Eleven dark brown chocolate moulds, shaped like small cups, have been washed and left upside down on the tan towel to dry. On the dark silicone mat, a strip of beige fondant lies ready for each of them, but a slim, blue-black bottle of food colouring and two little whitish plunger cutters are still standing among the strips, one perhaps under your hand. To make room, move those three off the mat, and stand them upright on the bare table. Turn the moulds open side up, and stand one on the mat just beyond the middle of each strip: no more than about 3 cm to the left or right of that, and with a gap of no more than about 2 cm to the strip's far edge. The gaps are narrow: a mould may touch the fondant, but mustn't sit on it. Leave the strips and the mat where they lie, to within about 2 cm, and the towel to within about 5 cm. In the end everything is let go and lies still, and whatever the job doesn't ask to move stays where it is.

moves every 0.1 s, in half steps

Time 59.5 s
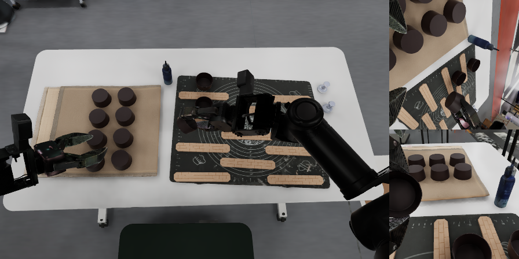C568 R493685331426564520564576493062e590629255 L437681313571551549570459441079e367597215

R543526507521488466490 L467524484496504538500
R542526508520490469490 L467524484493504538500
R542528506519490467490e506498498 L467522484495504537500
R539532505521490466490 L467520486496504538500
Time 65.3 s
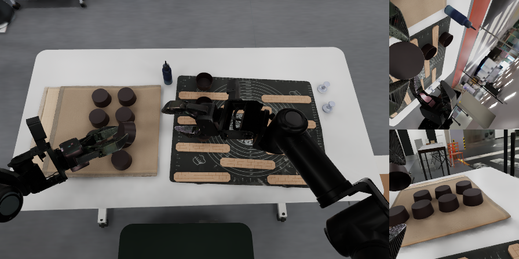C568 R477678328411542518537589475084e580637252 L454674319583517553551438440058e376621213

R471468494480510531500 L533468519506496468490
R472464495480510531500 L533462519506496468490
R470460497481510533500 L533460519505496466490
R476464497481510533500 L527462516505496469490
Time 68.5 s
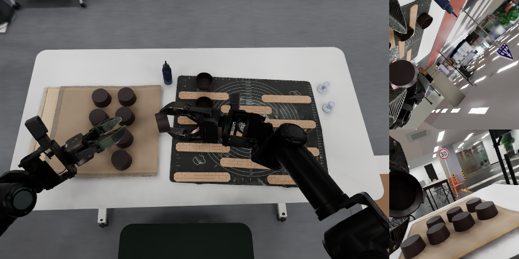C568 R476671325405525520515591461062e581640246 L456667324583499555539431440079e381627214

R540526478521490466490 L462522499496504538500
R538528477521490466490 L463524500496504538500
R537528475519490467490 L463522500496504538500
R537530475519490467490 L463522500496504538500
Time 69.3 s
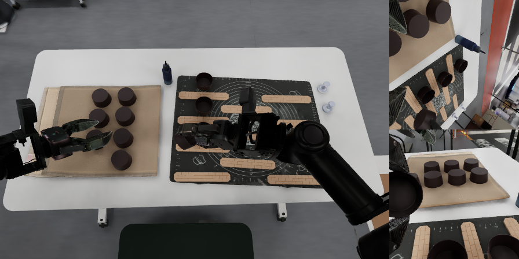C568 R493684316424562520562578492062e594634243 L439680324572548550569457442079e371610218

R537530473519490467490 L466526501493506538500
R536530471520490469490 L466524503496506538500e499492511
R536532471519488467490 L464522502496504538500
R534532472519488467490 L467520502496504535500
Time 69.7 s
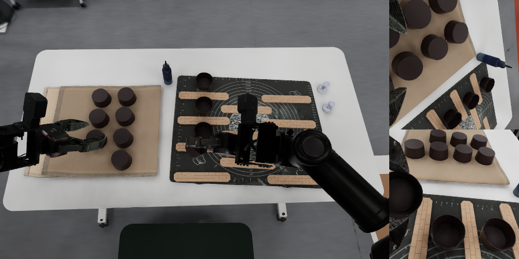C568 R501691312440576526580560507062e599632240 L431686323556569545577475441079e371608221

R529532475518488469490 L469520504496504535500
R527538473518488469490 L470526502495504537500
R513522481511492482490 L489510502497504521500
R508522485510492481490 L494508502497504518500
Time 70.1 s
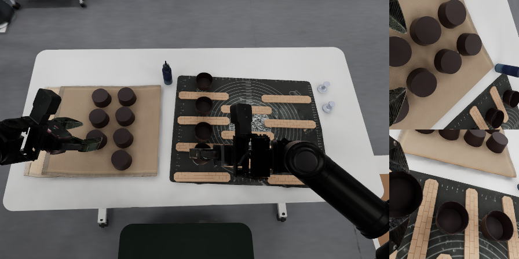C568 R506696310454583531589542518062e600632239 L425691324541581542580491440079e372608225

R512528492515492471490 L483520499497502527500
R499518487510492484490 L496512501497502518500
R494514487511490482490 L500510500498502507500
R503520495516490473490 L494514502498502507500
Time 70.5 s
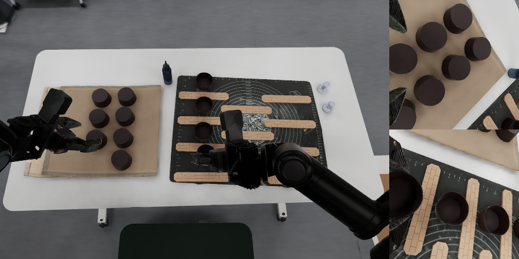C568 R508700310468587538594523525062e597633240 L423694324531586540580499440079e374610228

R489512488510490484490 L493512498
R493510492510492481490 L500508500
R500514497515490471490e470518508 L497512500
R489512491511490479490 L499514498
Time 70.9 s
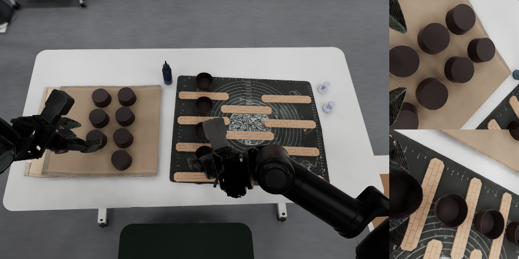C568 R508702309480587545595505532062e592636242 L422696324530587540579500439079e374611229

R492512491508494488490 L500514497
R498516491503496492490 L502514496
R494518490 L502516496
R500516494 L499514496
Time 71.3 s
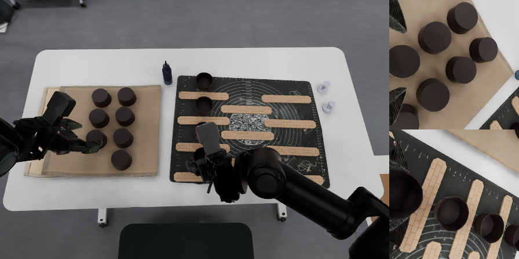C568 R507704309484586548594499534062e590638242 L422698324530587540579500439079e375612229

R500510494 L499508496
R499506493 L500504497
R499506493 L500504497
R500506494 L500502497
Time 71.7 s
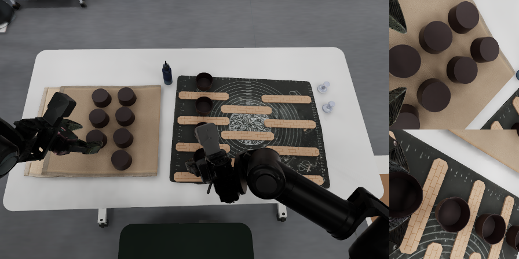C568 R507705309484587547594499534062e590638242 L422699324530587540579500439079e375612229

R500504497
hold
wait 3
R499504498 L500510500
R496508498 L501520502
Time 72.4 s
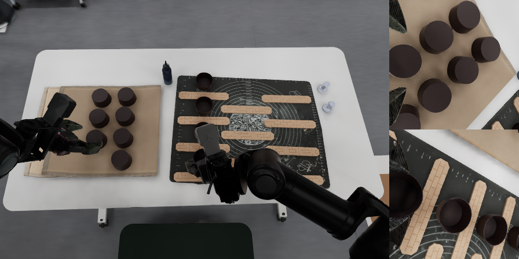C568 R507706308484587547594499534062e590638242 L422699324530587540579500439079e375613229

R496508498 L503530500
R495506497 L504534499
R497504497498500501524 L502528499500500500468
R497504497498498501524 L502518499500500500468
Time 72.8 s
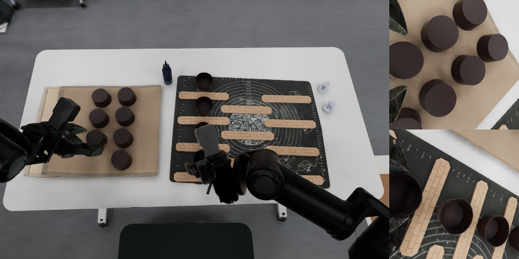C568 R507707308483587547594500534070e590638242 L423705324530587539579500439067e376615229

R499500498500500500520 L500508500500500500473
R500496500500500500508 L501504502500500500488
R499480498 L502496499500500500491
R497466500 L502490499500500500490
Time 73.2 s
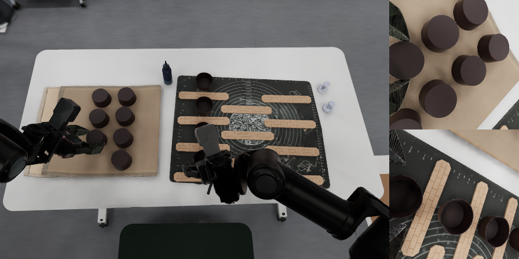C568 R507705308483587546594500534084e590637242 L423706324531587539579499439058e376615229

R497456508500502506500 L503468500500500500490
R494454511497502508500 L502446506
R493460517490506519500 L513430512506500495490
R492466521485508529500 L525430513506500489490
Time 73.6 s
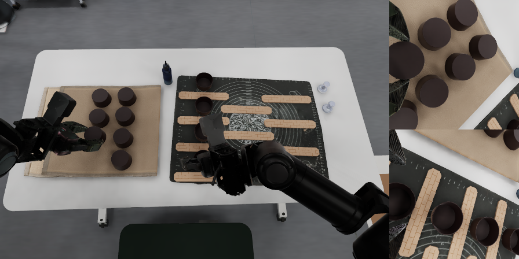C568 R505697309475587541594512532084e592635244 L425696324533586540580497440058e374612228

R498474525484512530500 L540448510506498479490
R494478527482512531500 L549462510506498473490
R493480525481510530500 L553474506505498469490
R496480525481510530500 L552478508505496469490
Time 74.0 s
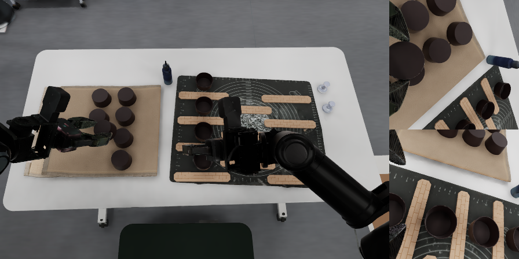C568 R503692314457584532590537522084e595633244 L435688326548576543579484440058e374612226

R494478527482512531500 L552482508505496469490
R496482525481512530500 L556482507505498466490e511532482
R496482522480510531500 L556482507505496466490e514536482
R494480524481510533500 L555482508506496468490
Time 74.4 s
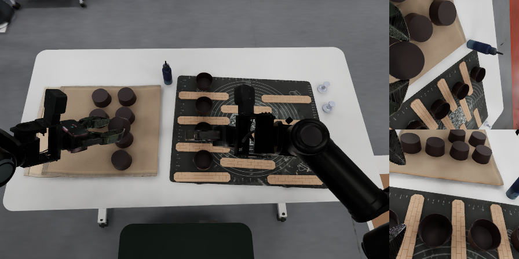C568 R501689317442578525581557510084e595632245 L446685327562563546575470441058e375617223

R493480525482512531500e489508502 L555482508505496466490
R490480522481510533500e486510505 L555482508504496468490
R487480522479510534500 L555482508504496468490
R493482525480512531500 L555480508506496468490
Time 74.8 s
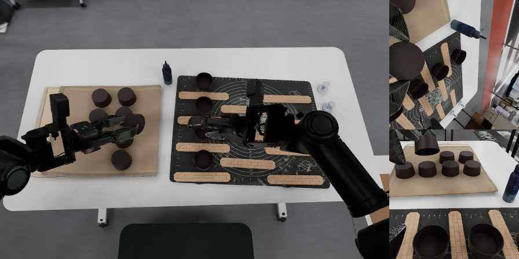C568 R499684322427565520566575495084e593633246 L457681328574545550567455441058e379624221

R489480523481510530500 L555482508506496468490
R490480522481510533500 L556482507504498468490
R489476523481510533500 L556480507504498468490
R491478524480510531500 L555478508505496466490
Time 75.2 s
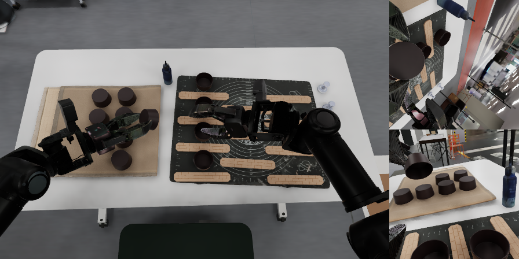C568 R497679327413547518543588478084e589634249 L470675330582522553554442440058e387633220

R489470523481510533500 L556474507505496466490
R490468522481510533500 L556470507504496468490
R490464522481510533500 L556462507504498468490
R489460523481510533500 L555460505505498466490
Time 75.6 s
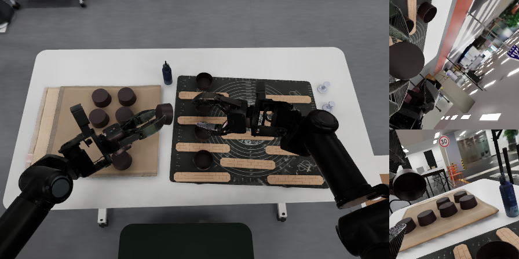C568 R495673331406530519522591465084e585634252 L480669331584503555542433439058e395640219

R490462519481510533500 L545464506505496466490e557540495
R492468515481510530500 L538468504504496468490
R494480508486506523500 L521478506503496476490
R493490501490504516500 L511484506502498485490
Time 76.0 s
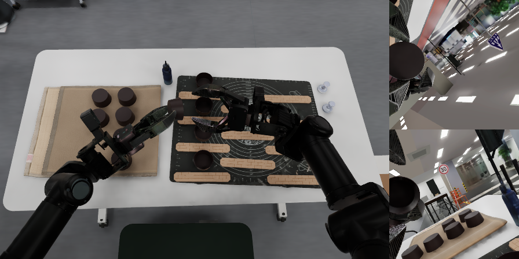C568 R494666334403511523499588453084e581636253 L489663331581482556527427437058e405647219

R496494501494502508500 L504494505501498492490
L501496504
hold
hold
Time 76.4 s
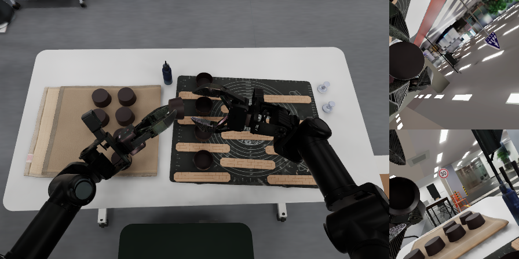C568 R494665335403510523497587451084e580636253 L489662332580481556526427437058e407648219

hold
hold
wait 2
R493502498 L505500503
R485506498 L514502504
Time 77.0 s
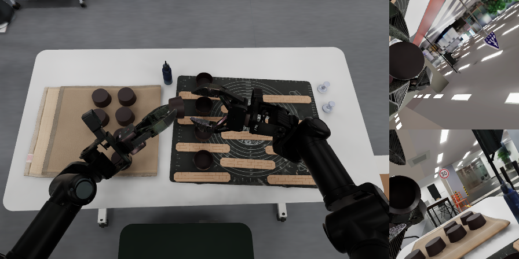C568 R492665334403509523497587451084e580636253 L489662332580480557526427437058e407648219

R478504496 L521504503
R475500493 L524506503
R483500493502500499468 L517504504
R492500497502500499468 L510504502
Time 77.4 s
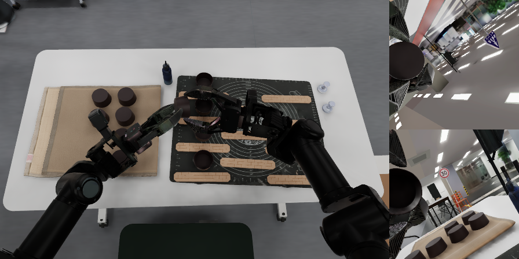C568 R489665334403510523497587451072e579637252 L493662333580480556526426437058e410649220

R499500498500500500474 L503504500
R499502498500500500489
R500502497500500500492 L503500500501502502523
R500502497500500500492 L502500499501502502523
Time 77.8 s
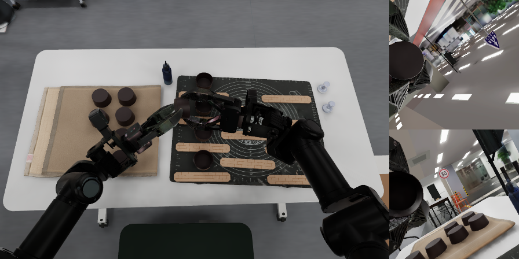C568 R489665334403509523497587451061e579638252 L493663333580480556526427437060e410649220

R504502499500500500492 L496498498501500502519
R511502504 L490500495498500501508
R530506510502500499490 L471500494
R546510516502500496490 L452498494500500503500
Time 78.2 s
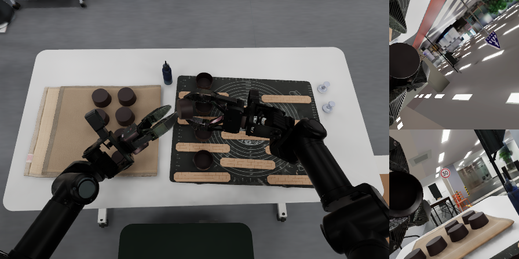C568 R490666333403509522497587451061e579637253 L491662332580480556526427437079e408648220

R555516526505500485490 L442506498499500514500
R555520529511496477490 L442512500497502521500
R552518532516494470490 L441516506497502527500
R550520536518494466490 L444520509495502531500
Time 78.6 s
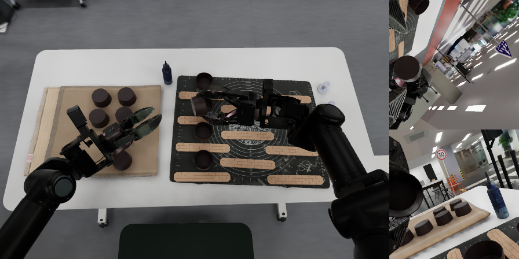C568 R502671338405525520516590459061e581629260 L478666332583495556537430439079e397642219

R549520534518494463490 L445518513496504532500
R549518534519494464490 L445518513498504534500
R547518533519494464490 L445518513498502534500
R546518534518494466490 L447520512496502532500
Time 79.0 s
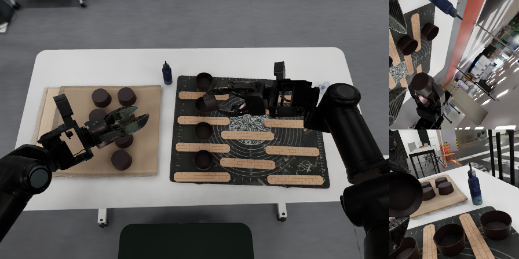C568 R511676344413545520538588470061e584623264 L469671334583514554550437440079e389635221

R546518534518492466490 L447520512496504532500
R546518534518492466490 L445520513496504532500
R547518533518494466490 L445520513496502532500e480474517
R546520531519494464490 L445522511496502532500e485476516
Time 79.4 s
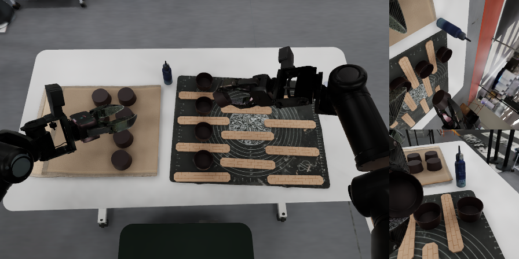C568 R521682351427565523563576485061e586617267 L456677336577538551563449441079e384628225

R546520531519492464490 L445518513496502532500
R545518533518492466490 L444518515496504532500
R545518533518492466490 L448520511496504532500
R545520533518492463490 L444522512496502532500
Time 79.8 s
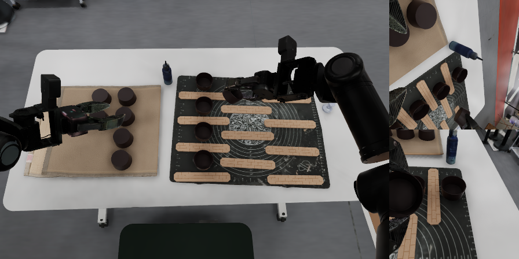C568 R531687357445579528581558498061e587614269 L445682338567556548572463441079e381623230

R546520531518492463490 L444522512496502532500
R543518531518492466490 L445522513496504532500
R546520531518492466490 L444524512495502534500
R545520530518492466490 L444522512494502532500
